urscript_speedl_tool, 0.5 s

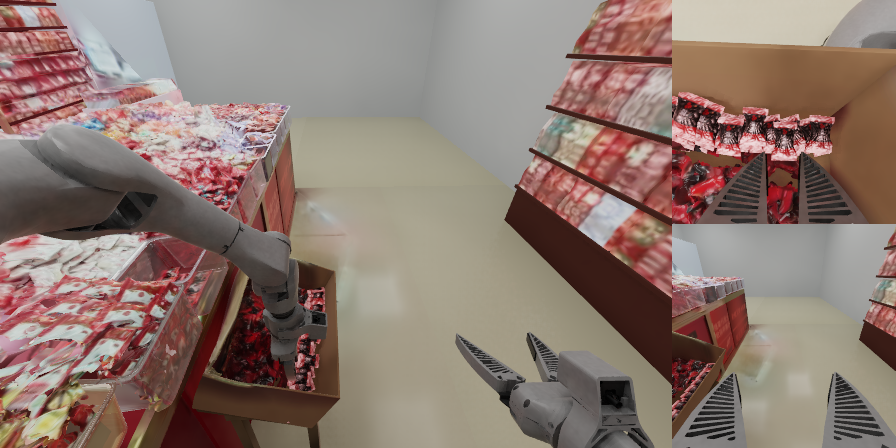R 288 447 293, -1 37 93, 100 -1 2, 119. L -115 717 390, 0 100 0, 6 0 -100, 41. Base. Camera 550, 0 55 83, 100 0 0

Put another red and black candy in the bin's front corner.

speedl(in_tool([0.000, 0.000, 0.000, 0.00, 0.00, 0.00]), a=5) # right
rq_move(2) # right
speedl(in_tool([0.004, 0.003, 0.012, -0.01, 0.00, 0.01]), a=5) # left
rq_move(167) # left
set_base([0.000, 0.000, 0.000])
